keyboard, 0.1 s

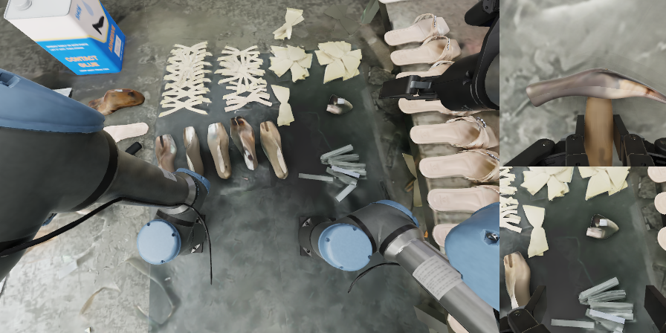R 310 341 231, 3 89 46, 100 0 -6, 88. L -563 719 180, 0 100 0, -69 0 72, 27. Camera 751, -2 97 23, 100 2 0

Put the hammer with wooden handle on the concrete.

L> f1 x27
